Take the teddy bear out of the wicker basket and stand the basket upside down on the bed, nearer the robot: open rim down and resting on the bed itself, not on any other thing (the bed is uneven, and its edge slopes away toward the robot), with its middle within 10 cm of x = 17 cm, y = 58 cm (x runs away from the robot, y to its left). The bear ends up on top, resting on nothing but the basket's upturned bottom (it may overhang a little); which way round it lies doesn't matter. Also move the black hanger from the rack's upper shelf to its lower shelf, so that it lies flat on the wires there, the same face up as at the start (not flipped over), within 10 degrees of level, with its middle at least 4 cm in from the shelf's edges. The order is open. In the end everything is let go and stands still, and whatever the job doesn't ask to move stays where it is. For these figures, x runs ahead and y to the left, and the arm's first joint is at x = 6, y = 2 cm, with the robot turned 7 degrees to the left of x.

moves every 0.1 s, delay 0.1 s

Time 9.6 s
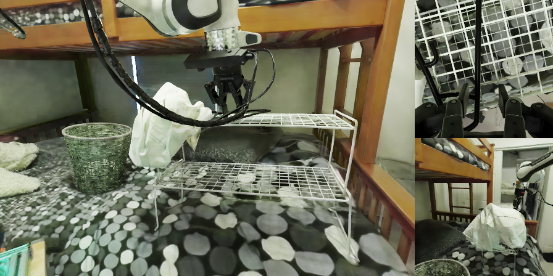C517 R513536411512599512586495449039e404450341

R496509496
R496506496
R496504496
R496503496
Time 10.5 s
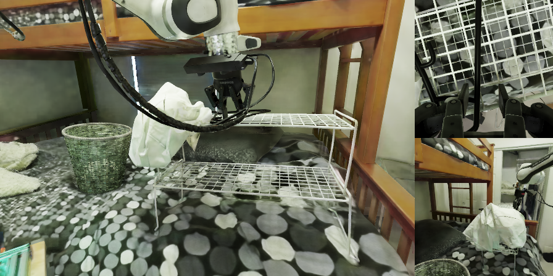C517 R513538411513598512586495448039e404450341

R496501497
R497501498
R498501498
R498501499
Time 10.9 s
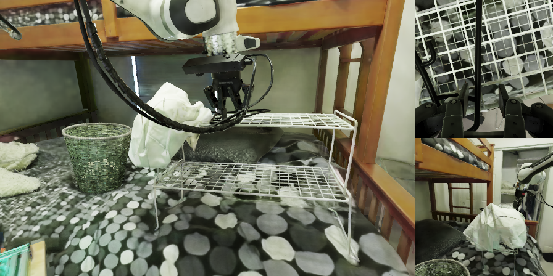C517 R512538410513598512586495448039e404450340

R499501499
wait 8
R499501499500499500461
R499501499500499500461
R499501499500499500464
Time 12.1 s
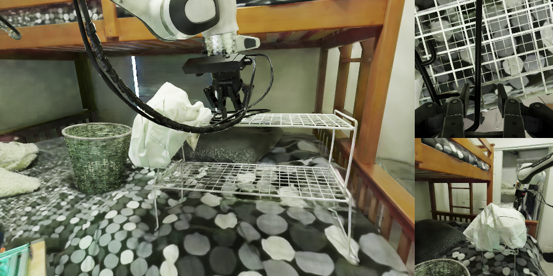C517 R512538410513598512586495448032e403450340

R499499501500499500473
R498500503500499500482
R499500503500500500491
R499500503500500500493
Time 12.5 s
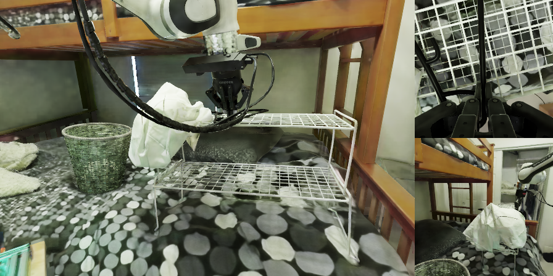C517 R512537409513598512586495449007e403450340

R499500503500500500493
R499500503500500500493
R499500503
R499500503
R499500503
R499500503
R501489503
R504479502
R510477500
R516476499
R520476499
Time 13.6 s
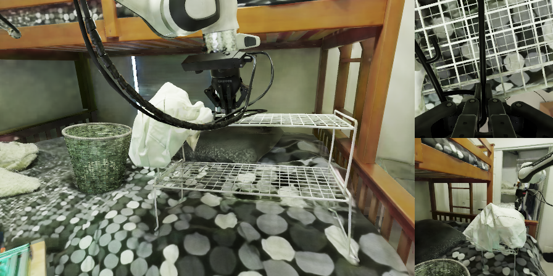C517 R511536409511599511586496449007e403450340

R523479498
R524481498
R525483498
R525484499
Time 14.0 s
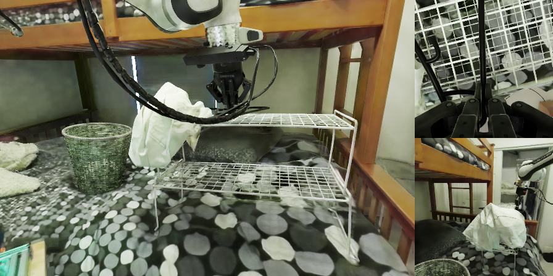C517 R513534408511599511586496449007e404450340

R524485500
R522486501
R520487502
R518487502
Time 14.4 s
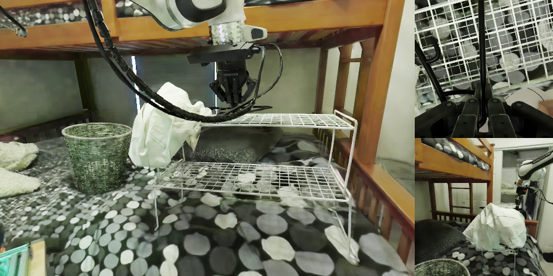C517 R515533407511599511586496448007e405450340

R517487502
R516487502
R516487502
R514488502
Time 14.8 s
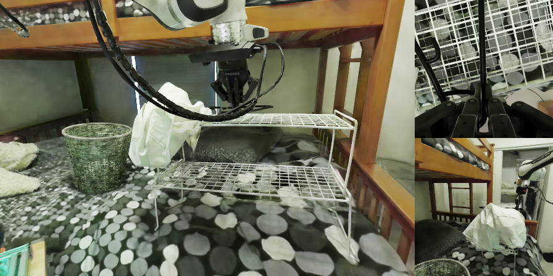C517 R516532408511599511586496449007e405451340

R510492501
R506496501
R502500501
hold
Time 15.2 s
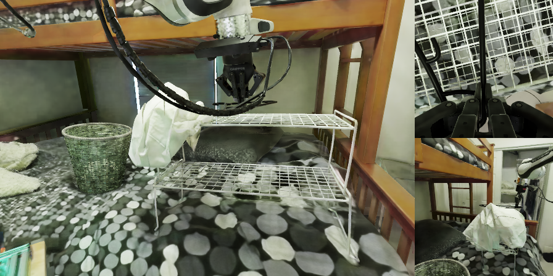C517 R519529408513598512586495449007e407451341

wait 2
R498499500
R498499500
R498499500
R498499500
R498499500
R498499500
R507499488
R515500475
R523500463
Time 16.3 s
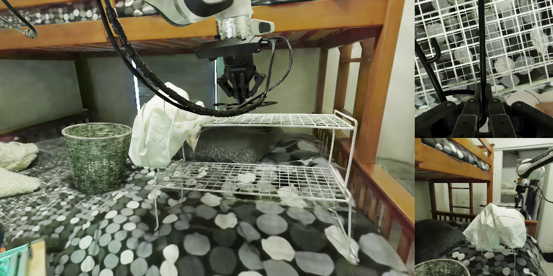C517 R520530407513598512586495449007e407451341

R521500467
R512500464501498500493
R504500463
R497501458501497500493
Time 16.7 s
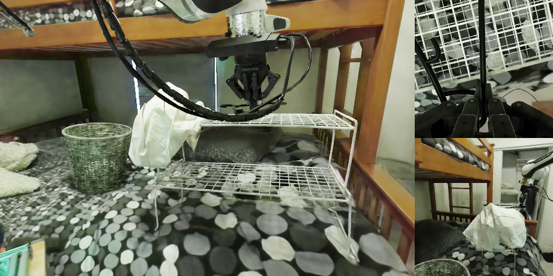C517 R526530396513598512586495449007e408451339

R493501464
R487500461501497500493
R483500459501497500493
R480500454501496500493
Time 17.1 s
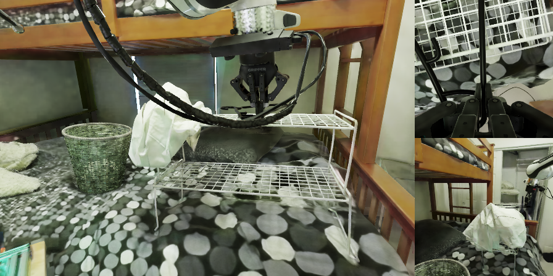C517 R526530386512598513587495451007e406450336

R482501462
R481501460
R480502459501497500493
R479502455502497499493
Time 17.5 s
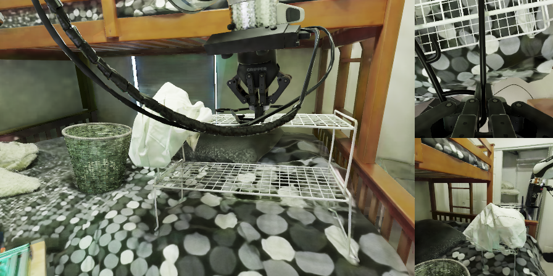C517 R523529374512598514589496454007e401448332

R482502463502497499493
R482501461502497499493
R482501460502497499493
R481502456501497499493
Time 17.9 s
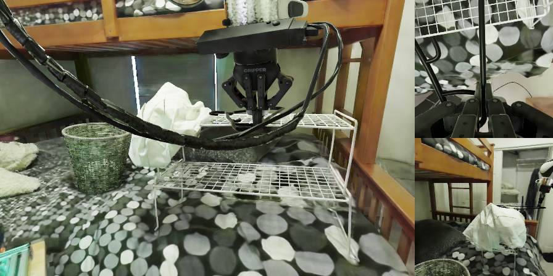C517 R520529362511598515590496457007e396447328

R483502464
R482502463501497500493
R481502461501497500493
R481502456501496499493
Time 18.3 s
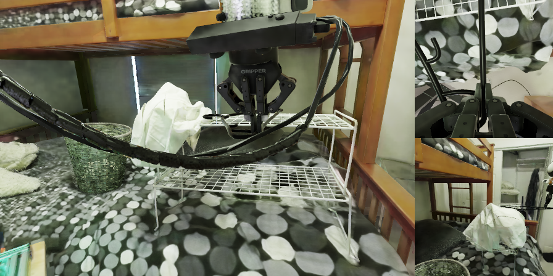C517 R517529351511598516591496459007e392447324

R483502463
R482501462501497499493
R481501461501497500493
R481502456501497500493
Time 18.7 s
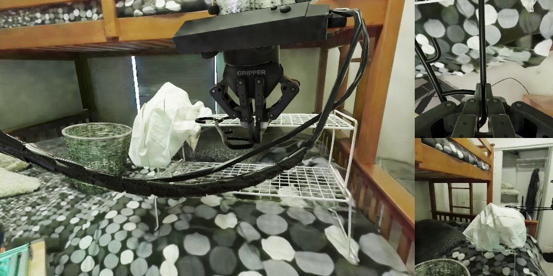C517 R514529339511598517592496461007e388446321

R484502464
R484502462500497499493
R483502461500497499493
R482502455500496499493
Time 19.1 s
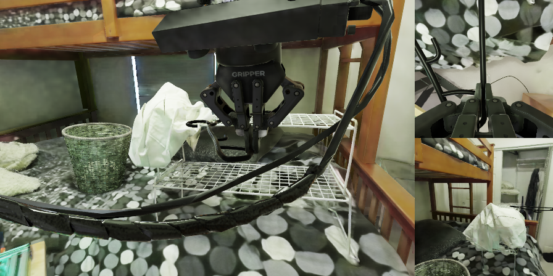C517 R511529328511598519593497464007e385446319

R484503463
R484506461499497500493
R483509460499497500493
R482512455499496500493
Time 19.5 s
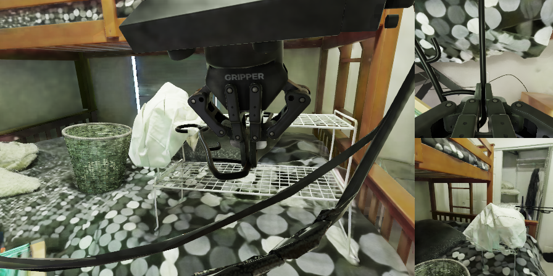C517 R508529317511597521594497466007e382447317

R485510464499497500493
R487521471
R490532479499497500493
R492543481499497499493
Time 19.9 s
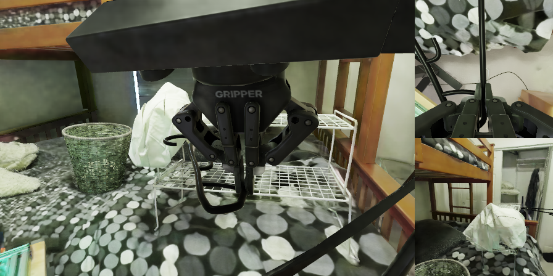C517 R504533307510597522595497469007e382447316

R496536485
R501540493
R505543502
R508549507
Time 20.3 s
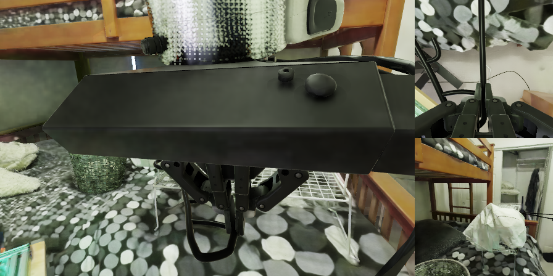C517 R502542303509597522596498471007e383447315

R507541506
R509540511
R512539517
R513541523
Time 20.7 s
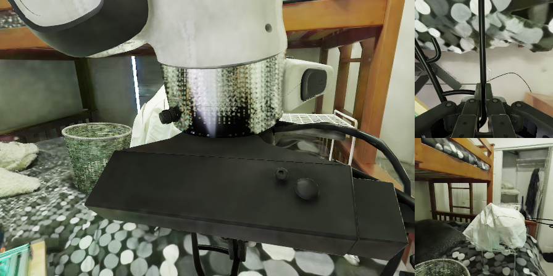C517 R503554307509597522596498471007e388447317

R511533518
R511530523
R513526528
R515525535
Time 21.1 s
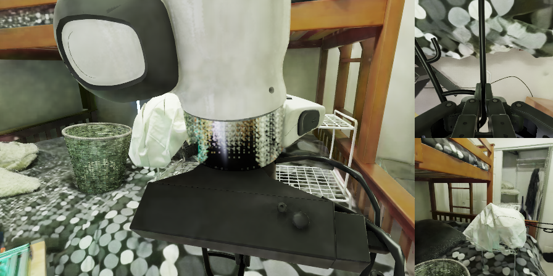C517 R506562314509597522596498471007e394447320

R513521528
R513519530
R514516532498502499493
R516514538498503499493
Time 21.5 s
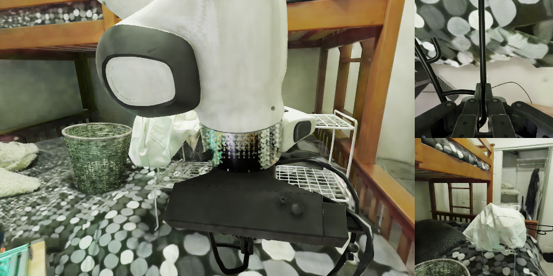C517 R509567325509597523596497474007e399448323

R515511530498503499493
R517511532497504499493
R519510533497504499493
R521510539497504499493
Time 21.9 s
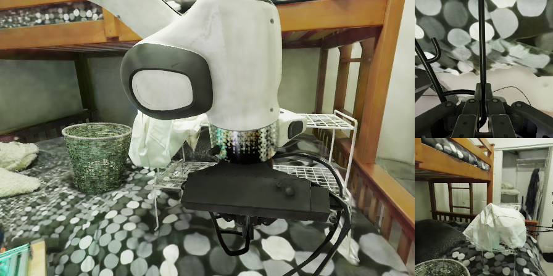C517 R511570336509597522597497474007e402448326

R519509532498504499493
R519510533498504499493
R520510534498504499493
R522511539498504499493
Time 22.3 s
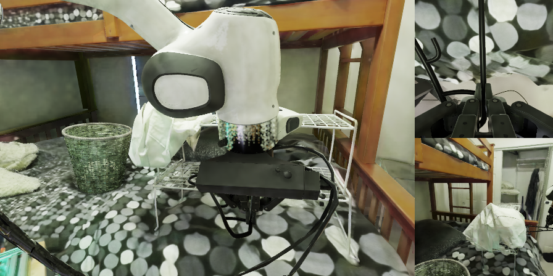C517 R515571347509597522597497474007e406450330

R519509532498504499493
R520510534497504499493
R521511535497504499493
R522511540498504499493
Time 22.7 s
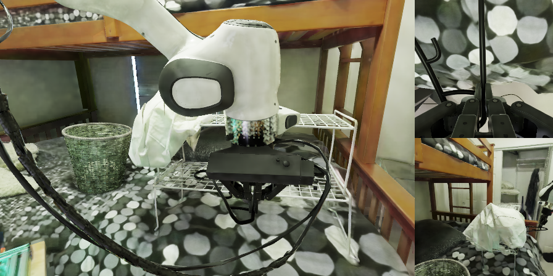C517 R518573358508597521597497474007e410451334

R520510532498504499493
R520512530498504499493
R519513526498504499493
R518512525498504499493
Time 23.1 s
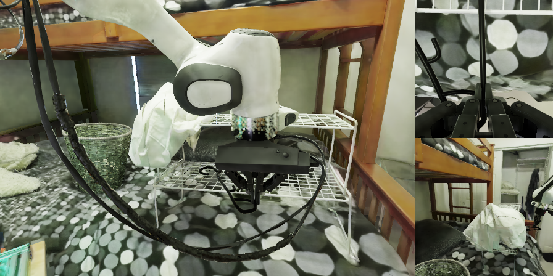C517 R521574368508598520597497474007e414453339

R517512523498504499493
R515510520498504499493
R513512514498504499493
R511513508498504498493
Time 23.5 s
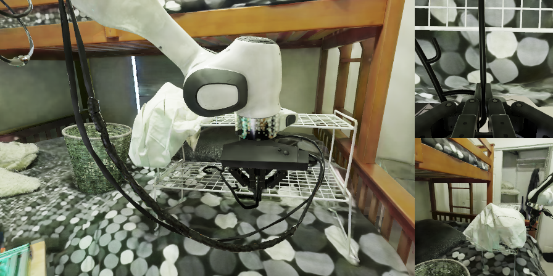C517 R523577375507598519597498474007e417455342

R510514505498503498493
R509514503498503498493
R509513504498503499493
R509513504498504499493
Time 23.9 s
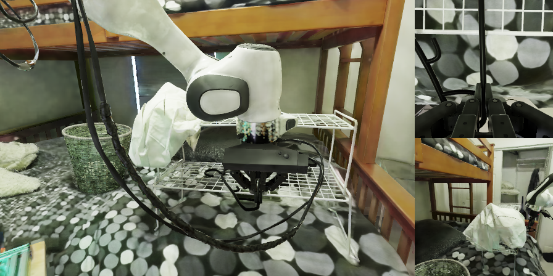C517 R524580376507598518597498474007e419457344

R509511504498504499493
R508508503498504498529
R508506503499503498529
R507504502499503498528
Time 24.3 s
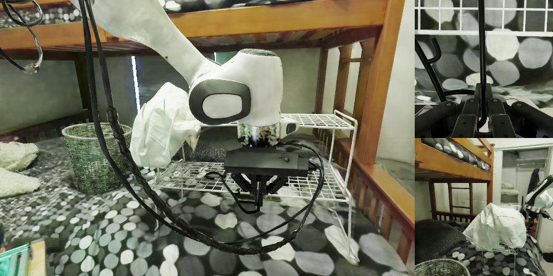C517 R525582377507598517596498474012e421458345

R507503501499503498519
R507504501499503498510
R505504501499503499500
R503504501
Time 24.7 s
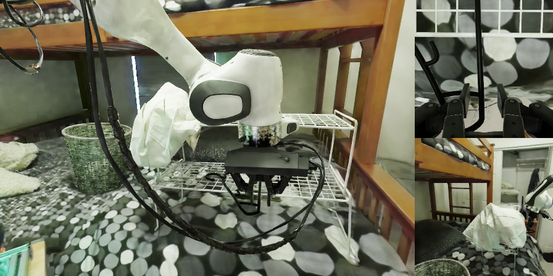C517 R526582377508598516596497472036e421458346

R502502500
hold
hold
hold
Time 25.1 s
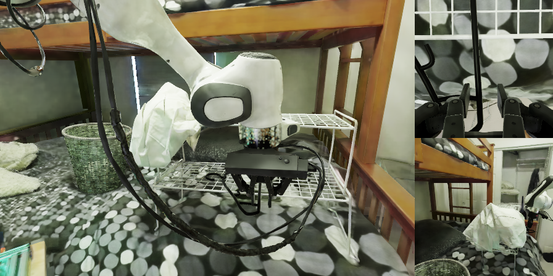C517 R527583378509598516595496470036e422459346

hold
hold
hold
hold
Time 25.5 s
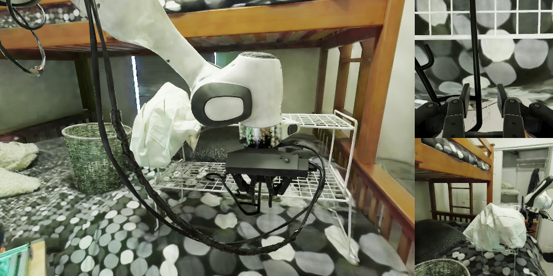C517 R527583377509598516596496471036e422459346

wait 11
R495482491
R492464481
R486450465
R479443453
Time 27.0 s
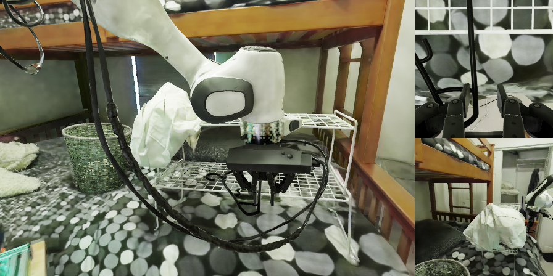C517 R527579374509599514596495471036e419457344

R465443450
R453447453501499501500
R444459472500499501509
R439470491500499502509
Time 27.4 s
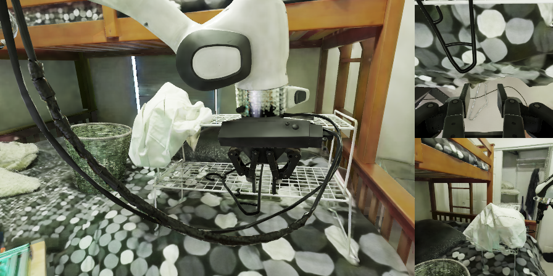C517 R522562359509599513595495470037e408451334

R438478504500499502508
R451487509
R453490513500499501507
R453491515499499501507
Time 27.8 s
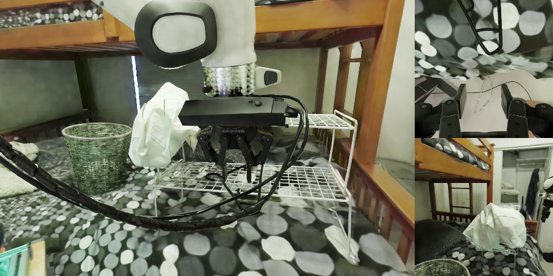C517 R508555357508599512596496471045e394447325

R449491517499499501507
R457492514
R455491514499499501507
R454490514499499501507
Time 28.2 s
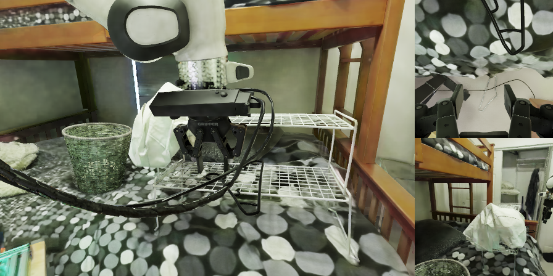C517 R496552361507599510596496471053e385446321

R450490516499499501505
R458491514
R456491513499499501506
R454491513499499501506
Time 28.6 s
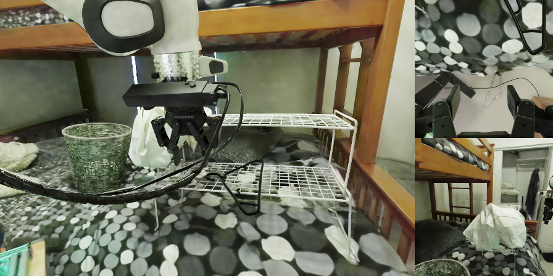C517 R485550366506599509596497472059e376447316

R451490515498499501507
R459492513
R458491514499499501507
R456491514499499501507
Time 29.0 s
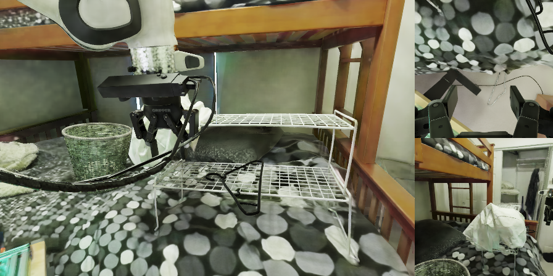C517 R473547369504600507596498473065e367449312

R452491516498499501507
R460492514
R458492516500500501505
R457493517500500501505
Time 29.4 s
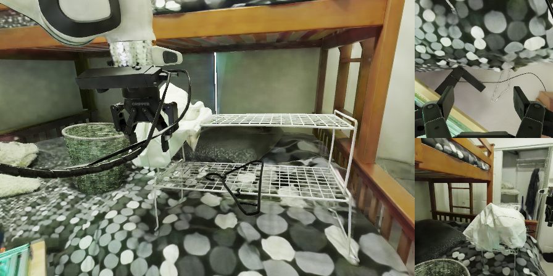C517 R462544373504600504596497473073e360451308

R452493521500500502505
R459494519
R459494522501500502505
R458494524
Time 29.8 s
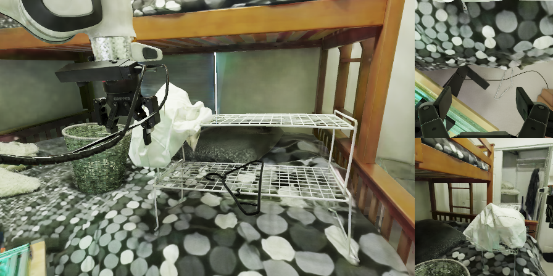C517 R451542378504600502596497473078e355454305

R455494528
R462496524501499502500
R461496526
R461497528501500503500
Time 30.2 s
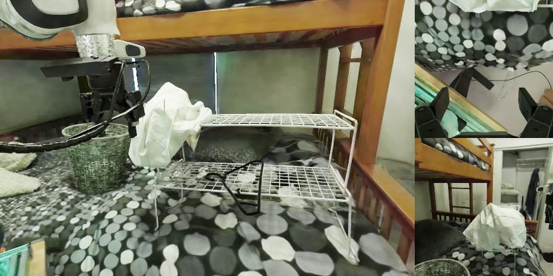C517 R441540384504600502596497473083e352456302

R457497533501500503500
R464497528501500503500
R465496530501500503506
R465495533501500503506
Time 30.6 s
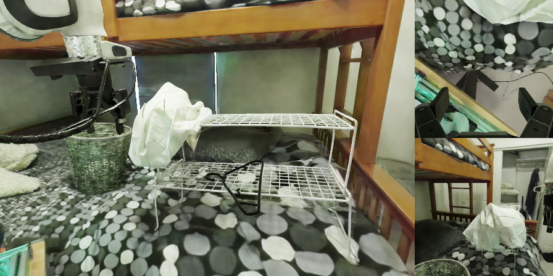C517 R432540392504600501596497473083e351457300

R462494539501500504500
R468494534501500504500
R469496537500500504500
R470497541500500505500
